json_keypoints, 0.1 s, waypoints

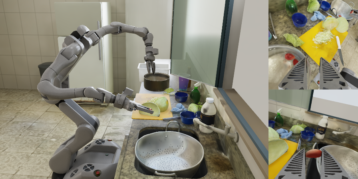R 558 -385 273, 93 12 -33, 20 -96 22, 53. L 538 261 342, 13 -51 -85, -69 -66 29, 44. Camera 604 -1763 920, -10 93 -34, 99 11 0
{"right": {"points": [445.4, -399.6, 313.1, 550.4, -350.4, 265.2, 564.9, -419.7, 280.9]}, "left": {"points": [521.6, 321.8, 444.1, 515.6, 239.4, 351.4, 559.8, 281.9, 332.9]}}

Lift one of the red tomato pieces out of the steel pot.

{"right": {"points": [452.0, -419.7, 313.3, 558.5, -382.1, 259.1, 564.7, -453.3, 270.2]}, "left": {"points": [515.7, 354.1, 438.9, 511.5, 279.0, 339.9, 553.5, 326.4, 323.7]}}
